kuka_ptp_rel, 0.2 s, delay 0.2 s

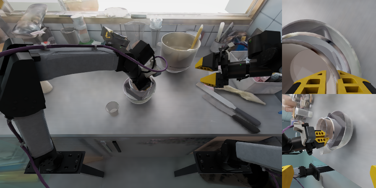R joints -8 69 60 -52 -55 14, 275 -243 254, 39 77 -50, 10 -57 -81, 92. L joints -49 112 92 -41 0 12, 318 -28 136, 31 -37 -88, -86 -50 -9, 7. Camera -75 1 568, 61 -1 -79, 0 -100 1

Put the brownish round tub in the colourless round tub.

R: GRIP(93.0)
L: GRIP(22.0)
